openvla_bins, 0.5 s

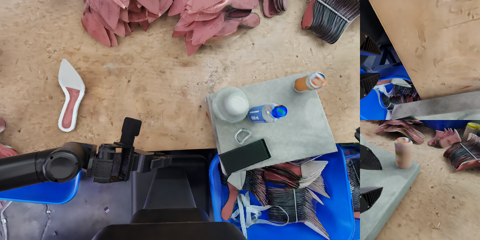R 558 38 628, -39 -65 65, 47 47 75, 26. L -50 135 712, 62 11 78, 76 14 -63, 27. Camera 767, 5 -2 -100

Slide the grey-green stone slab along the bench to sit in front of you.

149 139 137 109 107 139 48 164 149 132 123 152 126 58
